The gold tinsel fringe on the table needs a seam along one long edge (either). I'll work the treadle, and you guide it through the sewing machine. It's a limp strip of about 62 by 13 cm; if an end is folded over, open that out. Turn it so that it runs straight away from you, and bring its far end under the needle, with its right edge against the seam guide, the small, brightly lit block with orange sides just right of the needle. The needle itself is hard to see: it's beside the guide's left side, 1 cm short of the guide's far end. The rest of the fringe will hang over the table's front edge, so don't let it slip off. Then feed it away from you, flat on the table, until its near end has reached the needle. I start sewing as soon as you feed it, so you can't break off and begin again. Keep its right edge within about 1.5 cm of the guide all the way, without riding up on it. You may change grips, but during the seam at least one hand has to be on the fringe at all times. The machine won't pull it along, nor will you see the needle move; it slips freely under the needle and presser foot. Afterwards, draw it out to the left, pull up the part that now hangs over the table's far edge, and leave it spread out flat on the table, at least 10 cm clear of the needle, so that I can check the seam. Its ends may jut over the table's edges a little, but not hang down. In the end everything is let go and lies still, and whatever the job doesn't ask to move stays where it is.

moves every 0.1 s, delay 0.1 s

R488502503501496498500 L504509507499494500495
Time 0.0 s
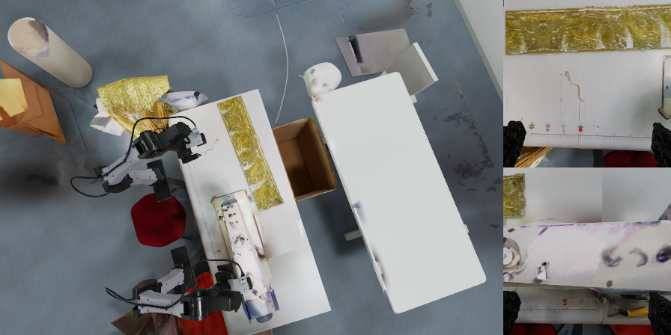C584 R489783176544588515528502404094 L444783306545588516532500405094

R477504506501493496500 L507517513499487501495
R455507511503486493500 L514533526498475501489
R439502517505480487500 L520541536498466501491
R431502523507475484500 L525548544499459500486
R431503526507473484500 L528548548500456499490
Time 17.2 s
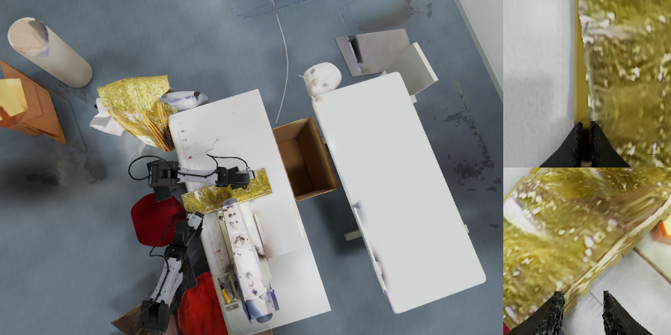C584 R438850229531578555589498454031 L490856279533593513532502405008

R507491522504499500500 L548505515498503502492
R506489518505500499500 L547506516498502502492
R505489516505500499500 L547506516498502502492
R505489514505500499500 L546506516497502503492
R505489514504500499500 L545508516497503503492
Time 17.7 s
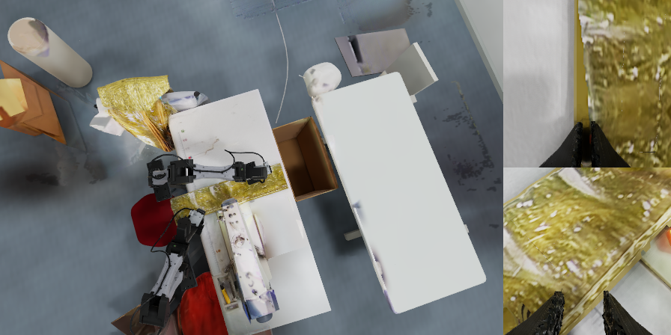C584 R438851232529578555589499454031 L511855285534593514532502405008

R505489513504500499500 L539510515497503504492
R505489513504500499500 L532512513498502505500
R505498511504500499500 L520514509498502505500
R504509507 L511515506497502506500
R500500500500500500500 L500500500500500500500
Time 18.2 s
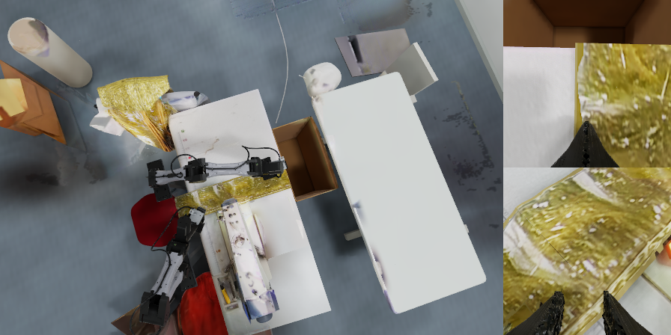C584 R439849235530576557589500454031 L528854290536592514531502405000

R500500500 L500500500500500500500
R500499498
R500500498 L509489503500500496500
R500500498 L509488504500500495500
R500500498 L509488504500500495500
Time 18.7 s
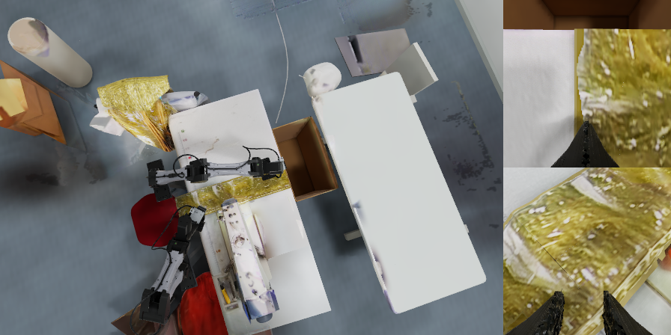C584 R440850236530576558589500454031 L525857290531594513531503405000

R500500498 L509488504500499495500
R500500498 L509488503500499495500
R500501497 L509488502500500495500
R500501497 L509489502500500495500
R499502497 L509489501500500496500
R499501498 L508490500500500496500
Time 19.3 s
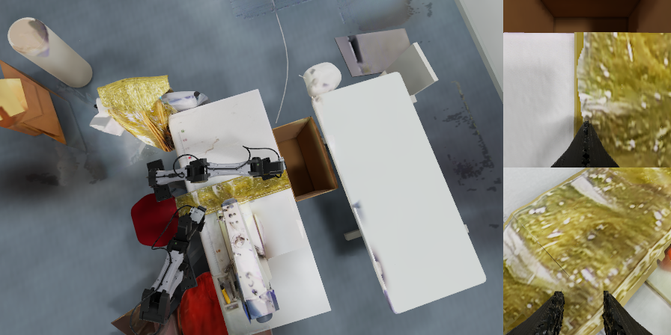C584 R440850236530576557589500454031 L526857290532594513531503405000

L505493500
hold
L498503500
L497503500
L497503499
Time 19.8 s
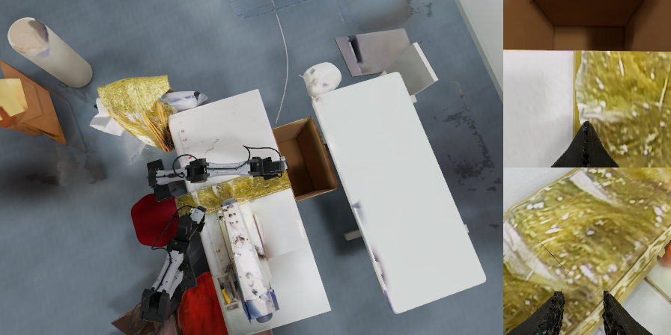C584 R439850235530577556589499454031 L529854290536592513531502405000

R500508500 L497505500
R500517499 L498507500
R500523499 L499506500
R499529496 L500505500
R499525495 L500504500
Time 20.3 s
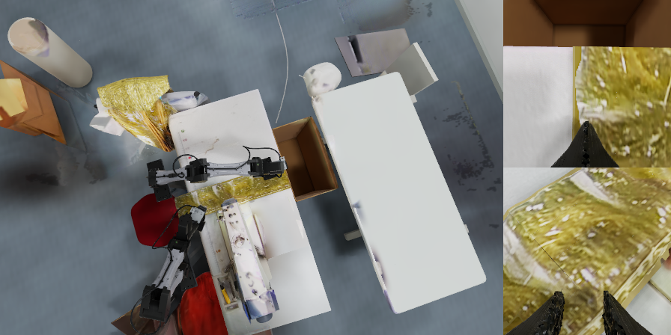C584 R440853236530577557589499454031 L528856290535593513531502405000

R499517498 L500503500
R500511499 L499503500
R499509497 L499503500
R499510495 L498503500
R498511493 L499503500
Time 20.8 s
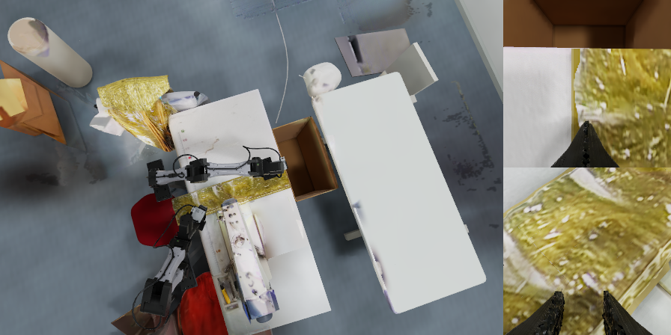C584 R440855237530576558589500454031 L528856290536592513531502405000

R498512493 L499502500
R498510493
R499506497
R500502499
R500502499
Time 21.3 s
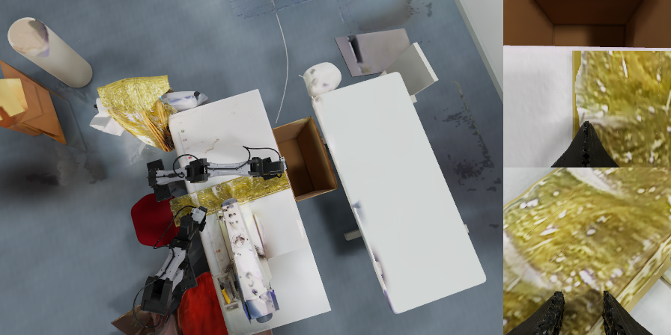C584 R440858235530576557589499454031 L528856290535593513531502405000

R500502498
R500502498
R500502498
R499502498
R499502498
R499502498
R500502498
R500501498
R500501498
R499501498
R499501498
R499502498
R500501498
R500501498
R500501498
hold
R499501499 L493496498500500501514
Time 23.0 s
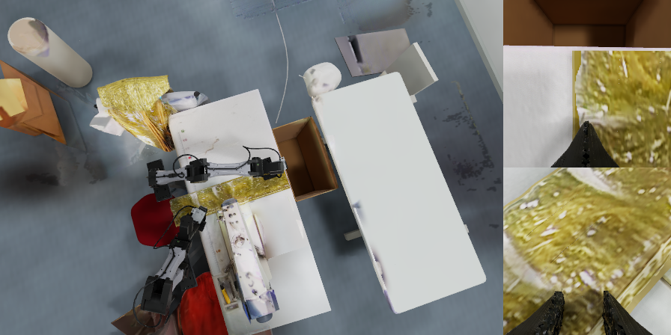C584 R440858236530576558589500454031 L528856290535593513531502405000

L486492496500500500511
R499501499 L466489488500500501515
L453483482500500498507
L447480478499500496507
L449482475500500493500
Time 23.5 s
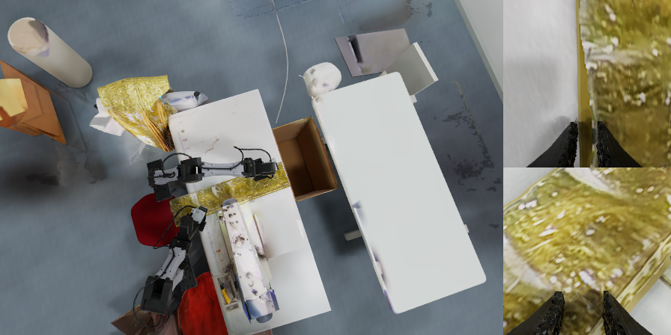C584 R440858236530576558589500454031 L512857288528595512531503405018

L451488472500500493505
L449495472500500494500
L447497474500499495506
L446496476500498495500
L445495477500498496505
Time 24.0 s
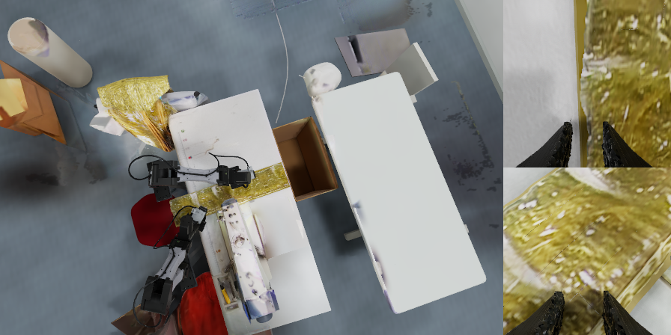C584 R440858235530576557589500454031 L485854277529595510529501404026

L444496477500498496500
L448498480501497497505
L451499482501497498500
L466500488501496498500
L476501493502496499500
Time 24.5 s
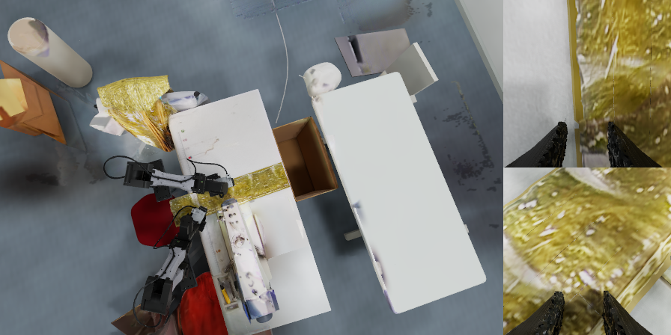C584 R440858235530576557589500454031 L461853268531595508527499404032

L489502498502496499500
L494502501502497500500
L497502502502498500500
L498502502502498500500
L498502502502498500500
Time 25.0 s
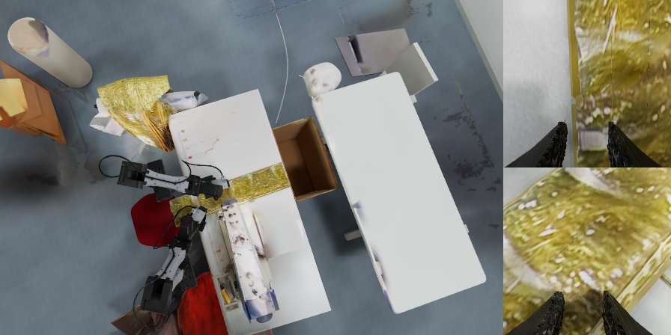C584 R440858235530576557589500454031 L457853266531595508529499404032

L498502502503498500500
L498501502
L498501501
hold
hold
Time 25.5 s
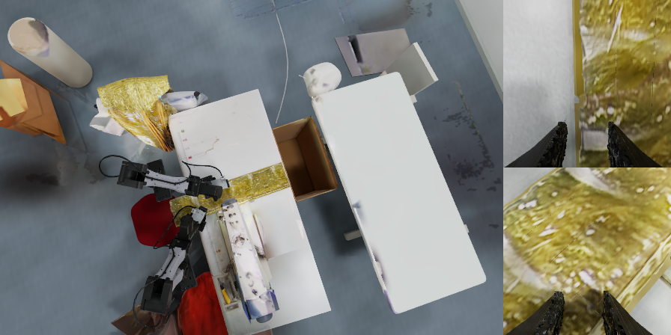C584 R440858235530576557589500454031 L457853267531594511531501405032

hold
hold
hold
L500509499499499500500
L500518499499497500500
L500520499
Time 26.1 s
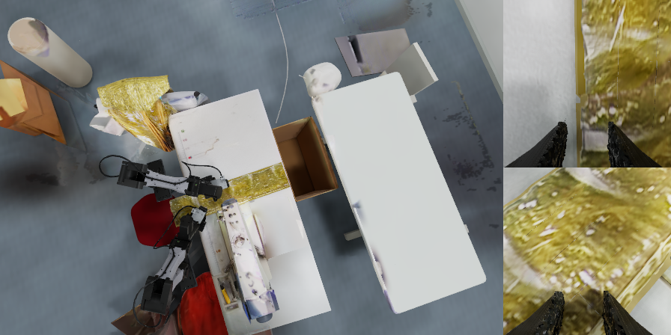C584 R440858235530576557589500454031 L457854267531594511532501405032

L502518499
L503514499
L502511500
L500510500500500501492
L498510500501500502492
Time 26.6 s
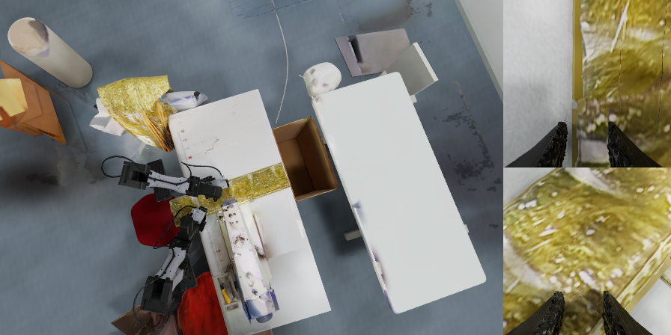C584 R440858235530576557589500454031 L457857267533594511533499406031

L498510500501500503487
L499509500501500503491
L499508501500500502491
L500504500500500501495
L500502500500500501494
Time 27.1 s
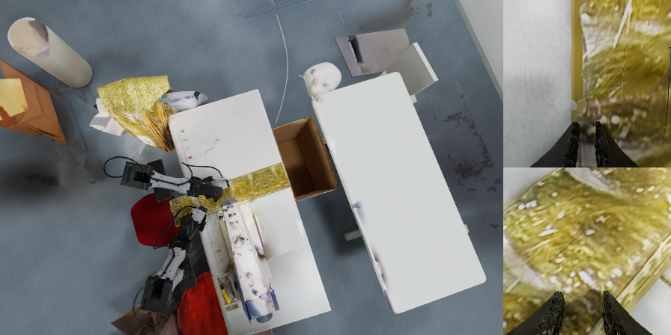C584 R440858235530576557589500454031 L457859266532594512533500406014

L499502500
L499502500
L499502500
L499502500499500501490
L499502500499500501490
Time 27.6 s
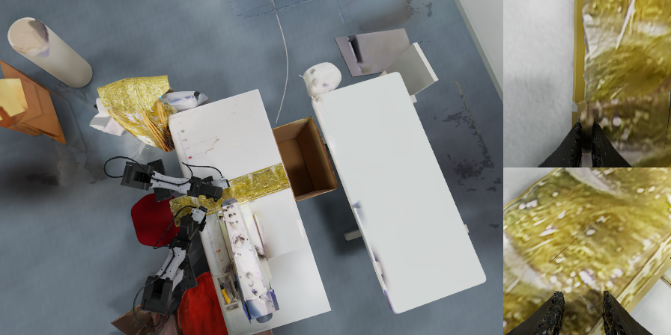C584 R440858235530576557589500454031 L457859267532594512534501406009

L499502499499500501492
L499502498499501501492
L499502499499501501492
L499502499
L499502499
L499502498
L499502498
L499501498
L499502499
L499502499
L499502498
R498482495502500499500 L499499500
R496464491504500498500 L500496502
R492453484508500496500 L507496504
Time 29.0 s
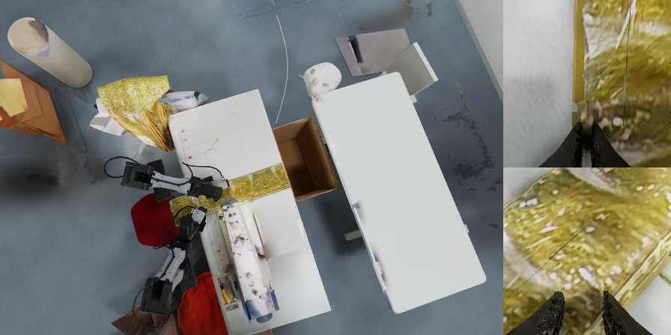C584 R439856234530577557589500454031 L457859267532594512534501406009

R489450482512500494500 L513495507
R491464483509501494500 L526495512500502501492
R496480483505502495500 L535494514500504501492
R502497487500503497500 L543495515499505501492
R504501493500503498500 L546495515499505501492
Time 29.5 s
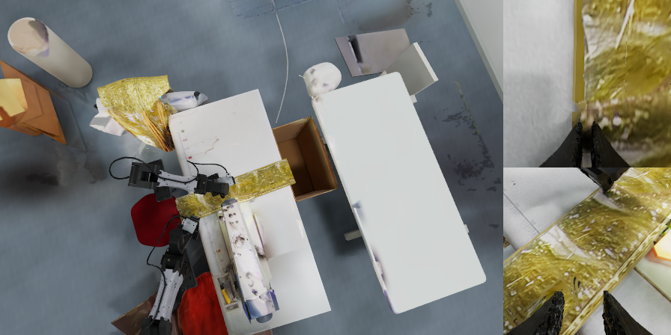C584 R435839229531566568590502457031 L464859270532594513536501407009

R504501498501503498500 L547495514499505501492
R504497502504503498500 L546495514499505501492
R504496503505503498500 L546495514499505501492
R503496504505502498500 L545495514499505501492
R502494505505502498500 L545495514499504502492
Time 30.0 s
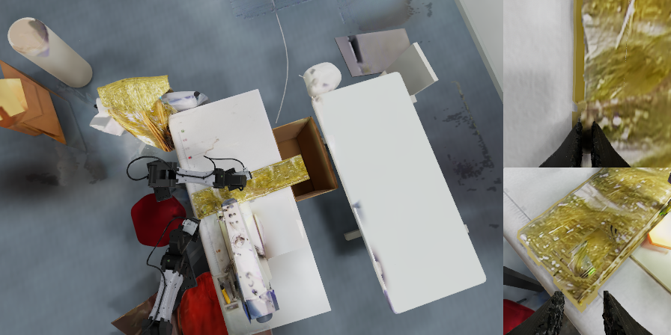C584 R435842226533570563589499455031 L486858278533594513535501406009

R502492507506501498500 L544496514499504502492
R502492507505501499500 L543497514499504503492
R502494505504500499500 L542497514498504503492
R501497503 L542497515498504503492
R500498502 L541497515498504503492
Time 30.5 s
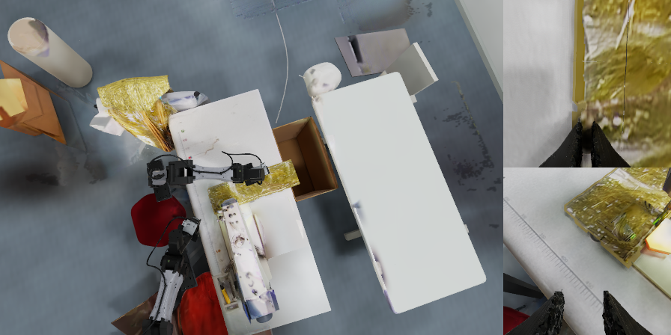C584 R436840227534567566589500454031 L508858284534593513535501406009

R500500500 L539498515498504504492
L538499514498504504492
L532500512498504505492
L526500510498504506492
L513502507497504507492
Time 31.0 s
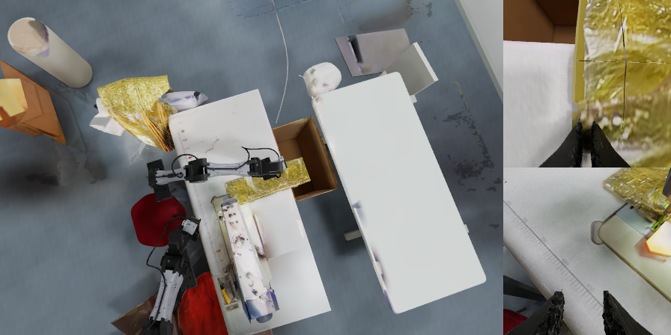C584 R436840227534566567589500454031 L530857291537592514534501406009

L501504504497503508492
L487505501497503510492
L484505500498503510492
L488503500498503508492
L493501500498503505492
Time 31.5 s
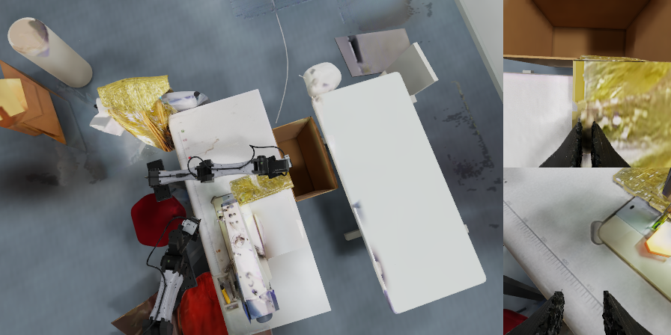C584 R436840227534566567589500454031 L533858292534593513534501406009

L497499501498503503492
L500498500499502502492
L501498499
L502499499
L502499499
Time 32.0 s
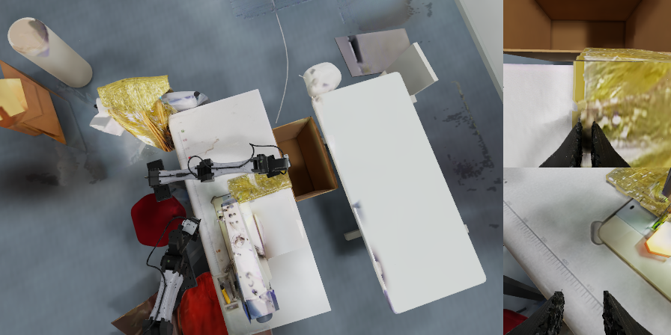C584 R436840227534566567589500454031 L531858292532594511532500405009

L502499499
L503499499
L502500499
L502500499
L502500500
L502500500
L502500500
L502500500
L502499500
L502499500
L502499501
L502499501
L502499501
L502499501
L502499501
L502499501
L498499509500501499492
L494498516500503499492
L484497526500509500492
L482498525500509499492
L471492533501512498492
